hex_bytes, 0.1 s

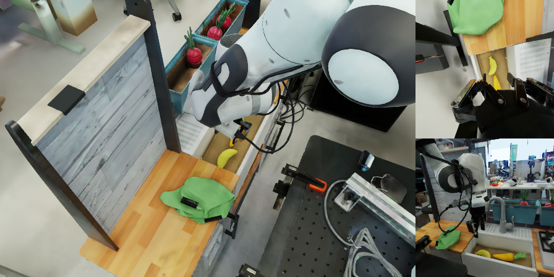R 55 787 570, -1 100 -1, -80 0 60, 57. Camera 857, 0 81 58, 100 0 0

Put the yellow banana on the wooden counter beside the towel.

7FD7FF85C800800800526
